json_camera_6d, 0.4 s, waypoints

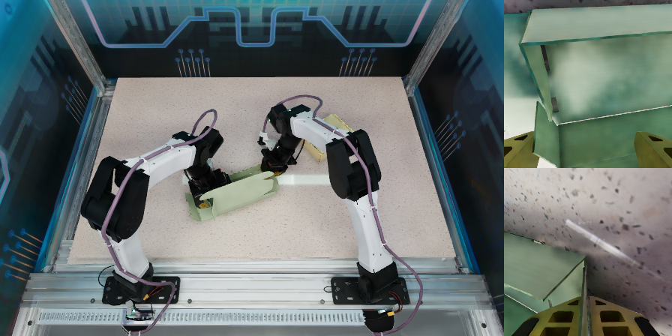R 49 24 1060, -40 68 62, 82 -4 57, 1. L -100 91 987, 28 62 73, 91 -42 1, 63. Camera 946, 0 -50 -86
{"right": {"position": [0.049, 0.024, 1.060], "rotation": [-0.413, -0.731, 0.543, 0.820, -0.039, 0.571], "gripper": 0.001}, "left": {"position": [-0.100, 0.091, 0.987], "rotation": [-0.315, -0.663, 0.679, 0.907, -0.422, 0.009], "gripper": 0.063}}

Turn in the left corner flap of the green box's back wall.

{"right": {"position": [0.049, 0.024, 1.061], "rotation": [-0.413, -0.731, 0.543, 0.820, -0.040, 0.571], "gripper": 0.000}, "left": {"position": [-0.096, 0.089, 0.987], "rotation": [-0.323, -0.661, 0.677, 0.903, -0.429, 0.012], "gripper": 0.064}}
